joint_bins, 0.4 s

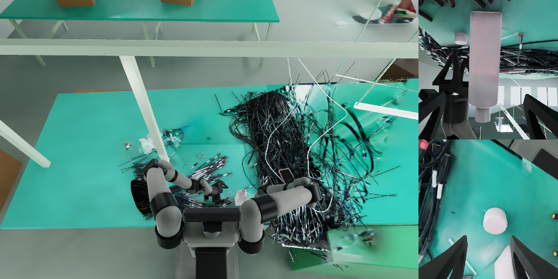R joints -67 60 -114 -102 -97 -29 -16, 210 -279 63, 1 -3 -100, -48 87 -3, 44. L joints -71 15 -122 -90 -120 20 -3, 265 -114 136, 5 -81 -58, 100 5 1, 81. Camera -189 27 1374, 56 -3 -83, -2 -100 2

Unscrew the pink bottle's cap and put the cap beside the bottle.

108 144 121 116 124 121 136 130 128 128 128 128 128 128 128 232
